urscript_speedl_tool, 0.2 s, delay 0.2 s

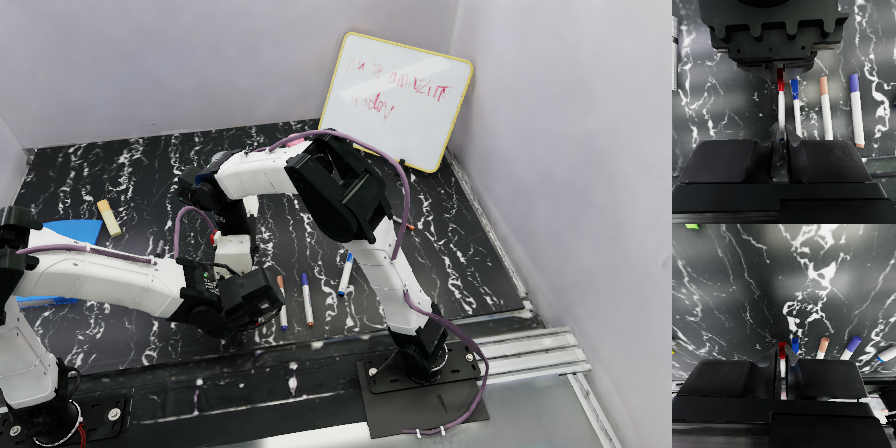R -188 732 527, 1 99 12, 100 -1 7, 10. L -182 727 441, -7 66 75, 100 4 6, 8. Camera 765, 0 75 67, 100 0 0

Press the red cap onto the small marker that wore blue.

speedl(in_tool([0.007, 0.002, -0.038, -0.01, 0.01, 0.00]), a=5) # right
rq_move(255) # right
speedl(in_tool([-0.001, -0.001, -0.002, 0.00, -0.02, -0.01]), a=5) # left
rq_move(255) # left
